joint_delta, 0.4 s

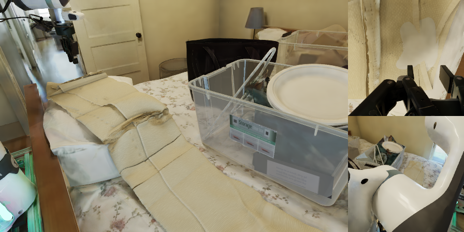R joints 21 27 43 -103 -20 122 61, 325 548 266, -1 0 -100, -20 98 0, 42. Camera 185 -547 539, 45 74 -51, 84 -54 -4

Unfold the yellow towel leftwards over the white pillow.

R501503500501498505502501
